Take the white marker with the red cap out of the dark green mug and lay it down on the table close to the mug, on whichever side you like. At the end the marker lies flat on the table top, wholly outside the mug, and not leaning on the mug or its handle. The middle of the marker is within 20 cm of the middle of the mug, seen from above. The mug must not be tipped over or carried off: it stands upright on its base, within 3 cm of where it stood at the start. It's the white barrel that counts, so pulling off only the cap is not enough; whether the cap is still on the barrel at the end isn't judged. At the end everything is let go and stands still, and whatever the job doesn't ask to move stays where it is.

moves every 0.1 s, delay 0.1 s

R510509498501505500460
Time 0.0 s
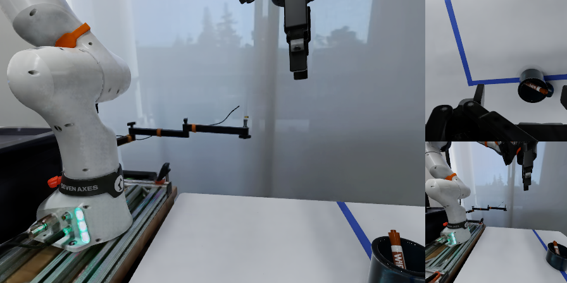C516 R534510353505598480534517592088e415430393

R519518497502509500460
R538535494505520500460
R553547492507529499460
R566557490510539500469
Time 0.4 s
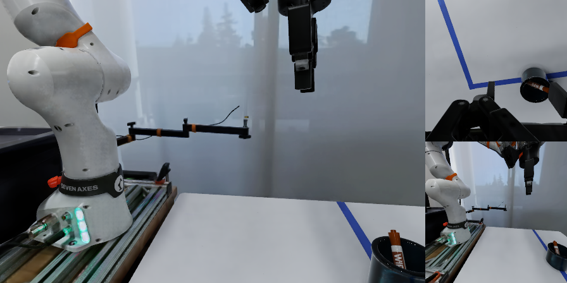C516 R538516353503598481544515588061e421428391

R573563489512546500479
R575565489514550500488
R575565489514551500500
R573566490514552499500
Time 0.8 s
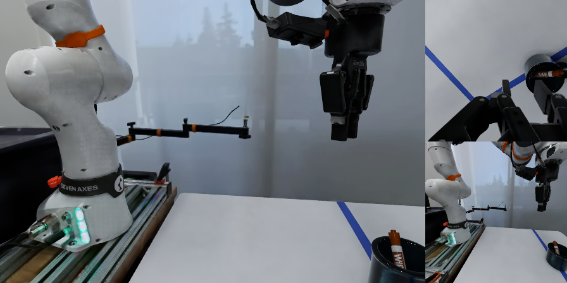C516 R555534351498600492578507562035e446428384

R571566491514552499500
R569571493513551499500
R567576493513549499500
R554567495510539499500
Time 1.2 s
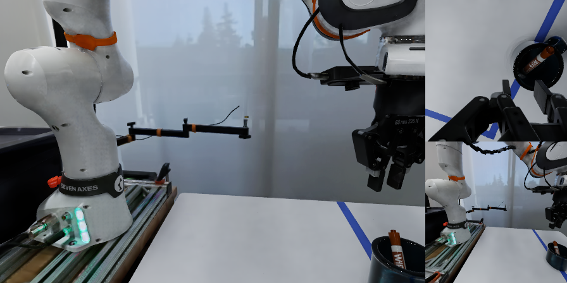C516 R572554349499600506599500516035e469435374

R541556496508529500500
R527537497505517500500
R519522498503510499500
R514508498501506499500
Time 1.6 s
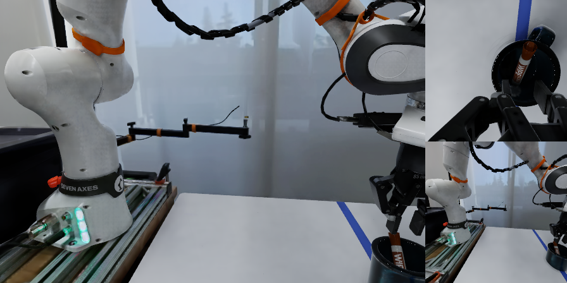C516 R582573349500599513599501489035e484444368

R510500499501504499500
R509497499501503499500
R507496499
R506497500
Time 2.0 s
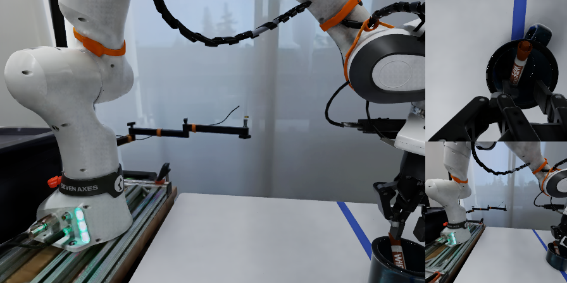C516 R583574348501599513599501487035e486446367

R506498500
R505498500
R503499499
hold
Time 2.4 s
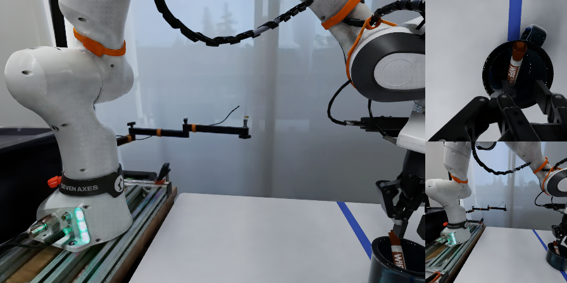C516 R584574348502599514599500485035e486446367

hold
hold
hold
hold
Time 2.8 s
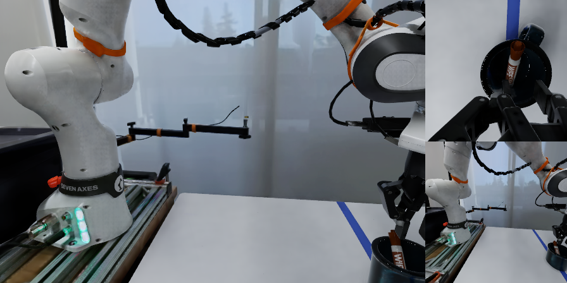C516 R585574348502599514599500485035e486446367

hold
R499508503
R499516505
R500530507500501500500
R501540508
R503543506
R503541505
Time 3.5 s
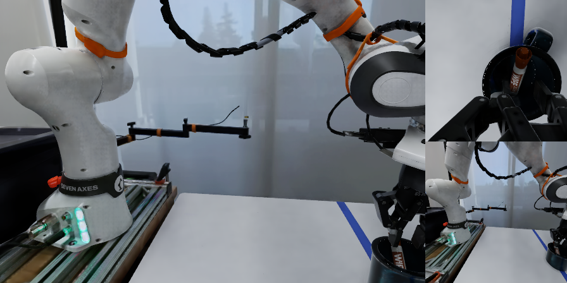C516 R584581350500599515599502485035e489449367

R503531503
R504521501
R505512500
R505507499
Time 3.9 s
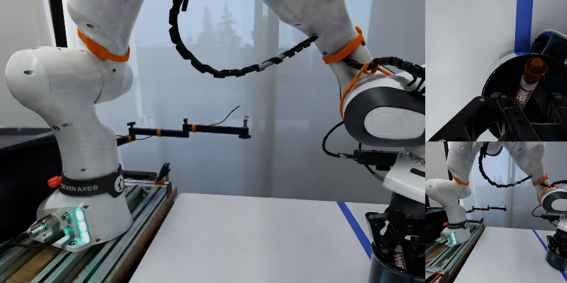C516 R584591352500599515599502484035e493453366

R505503499
R504502499
R504501499
R504501499
R504501499
R504501499
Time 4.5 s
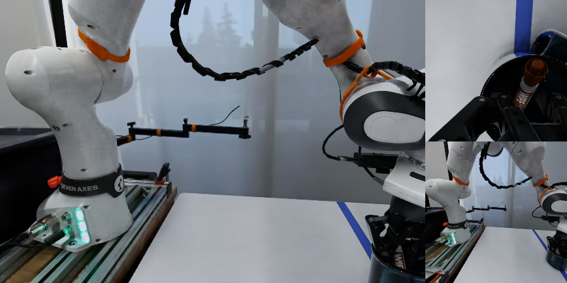C516 R584592352500599515599502484035e494454366

R503501499
hold
hold
hold
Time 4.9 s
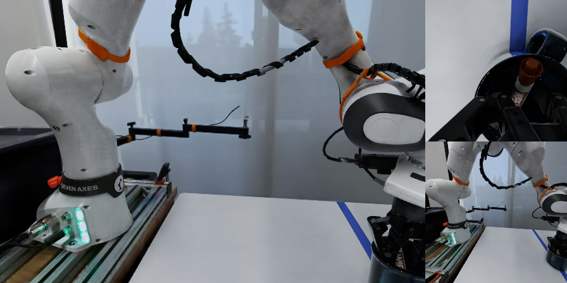C516 R585592352502599514599500484035e494454366

hold
R498500501
R498500501
R498500501
R498499500
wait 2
R499499500500500500465
R499498500500500500465
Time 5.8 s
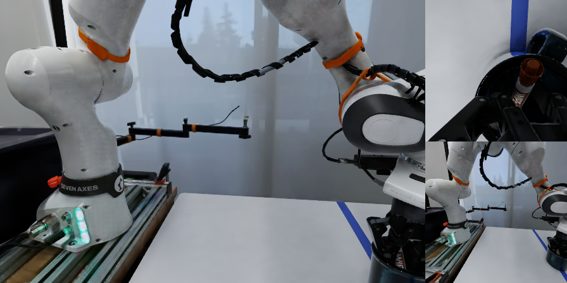C516 R585593352502599514599500484033e494454366

R499498500500500500468
R499498500500500500477
R499494501500500500482
R500489503500500500482
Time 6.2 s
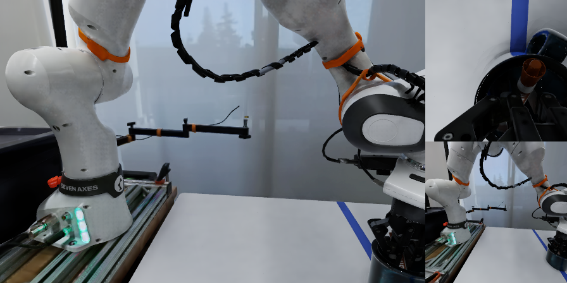C516 R585593352502599514599500484017e494454366

R500477508499500500482
R500465513498500501490
R499453520492500502490
R496445524487500504490
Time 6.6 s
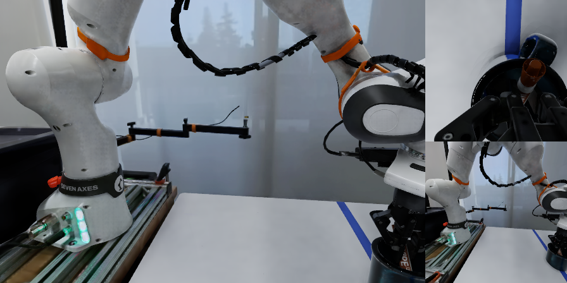C516 R587588353504599513599498483017e492452368

R491447527481500506490
R486452529478500507490
R482467524479500506490
R481480518481500505490
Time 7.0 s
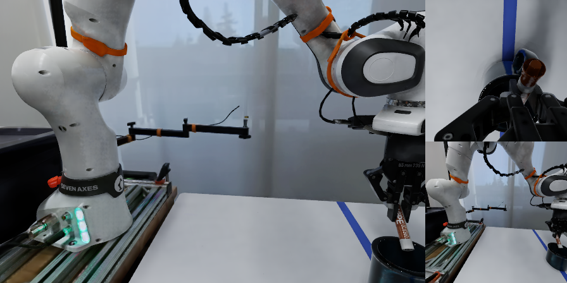C516 R588573363501600497599498483017e487445377

R483491505487500504490
R487496496492500504490
R491498489495500503490
R494497488496499503490
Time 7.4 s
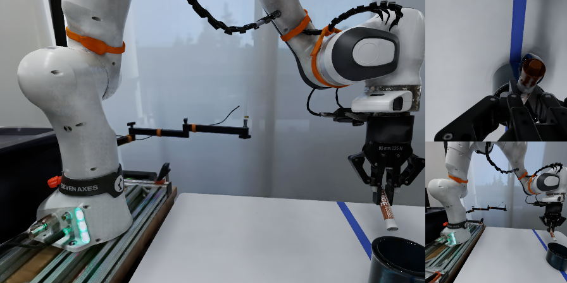C516 R585570369499599487599498483017e484442383

R495497490496499503490
R496496493496499503490
R497496495497499502490
R499497497
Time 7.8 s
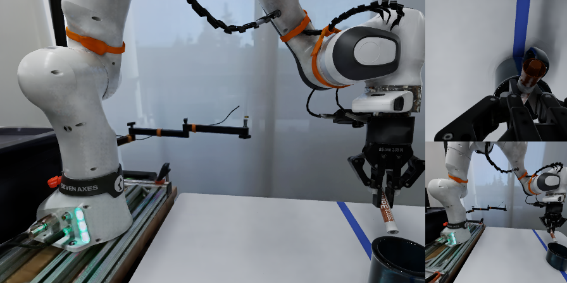C516 R583570367498599484599500483017e484442383

R501498499
hold
hold
R502500500
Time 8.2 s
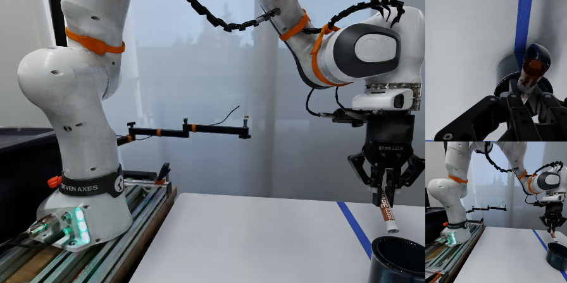C516 R583569366497598483599500484017e483442383

R502500500
R502501501
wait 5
R496502507499500500490
R492502515497500501490
R483506528493500501490
R475510539490500502490
R470522544487500502490
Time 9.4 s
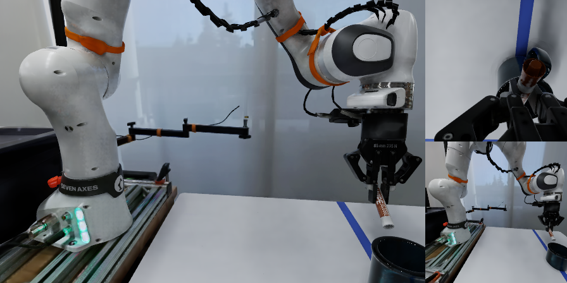C516 R582570371496598478599500484017e484442385

R467531543484500502490
R472544533482500503490
R477555523481500503490
R486564512482500503490
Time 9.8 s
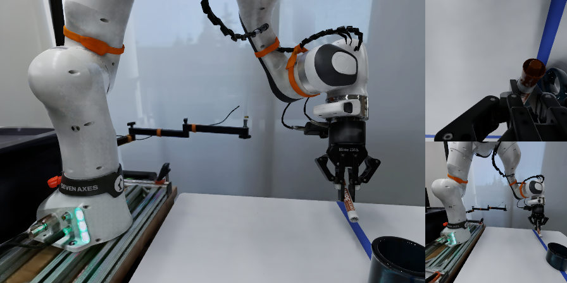C516 R573578384494592462599500484017e486444393

R493569505482500503490
R500559499486500502490
R505548498489500501490
R507533497493500501490
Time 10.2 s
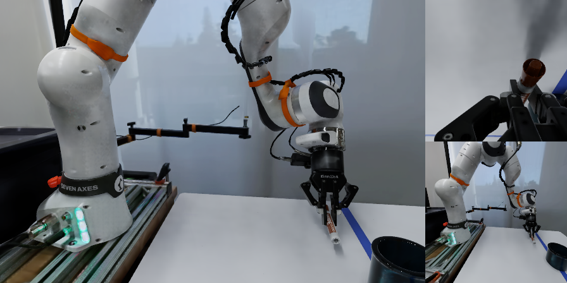C516 R569596387491584447599500484017e494454402

R507521497496500501490
R506512497
R504507498
R502504499
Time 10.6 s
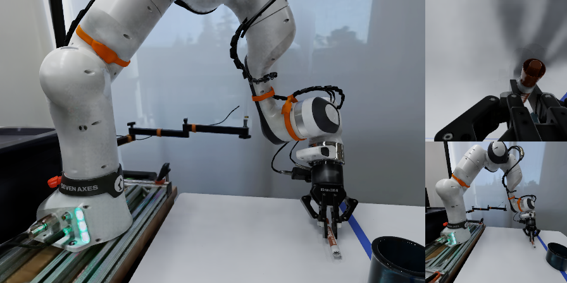C516 R570603387490582443599500483017e499460405

R500503499
R500502499
R499502499
R499502500
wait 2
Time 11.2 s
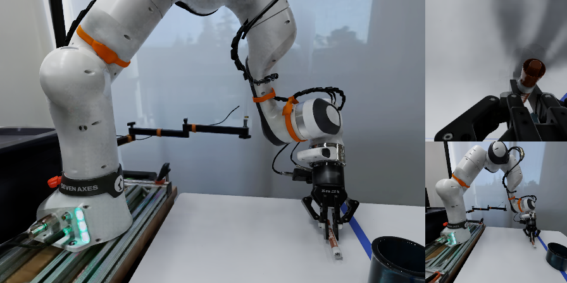C516 R570604386490582443599500483017e500461405

hold
hold
R501500500500499500520
R501500500500499500520
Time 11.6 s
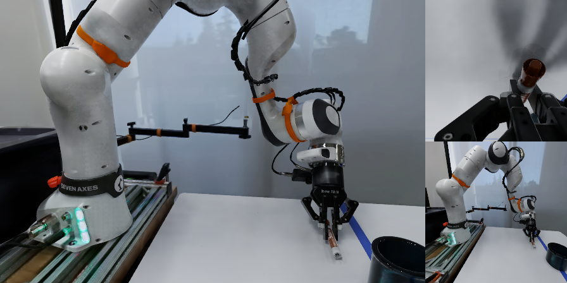C516 R570604387490581443599500483017e500461405

R501496501500500500531
R501492502500500500523
R501478505500500500528
R500464507500500500518
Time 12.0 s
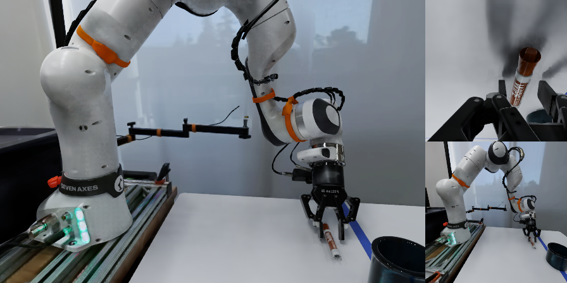C516 R571604387491581443599500484046e499461406

R499450509500500500531
R497441511501500501526
R494444511501501501526
R490451511502501502516
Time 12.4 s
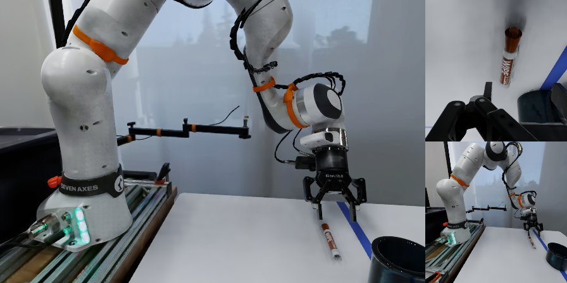C516 R574592389493581441599498485076e496456405

R486469509503502503507
R484483506503502503500
R484493504503502503500
R484498503503502503500
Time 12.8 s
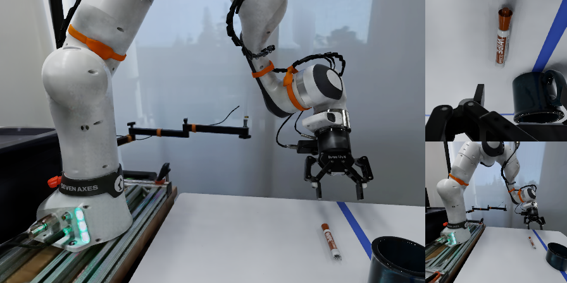C516 R575583390494580441599497485088e491451405

R485498504503502503500
R486498504503502503500
R489496504502501502500
R492496502
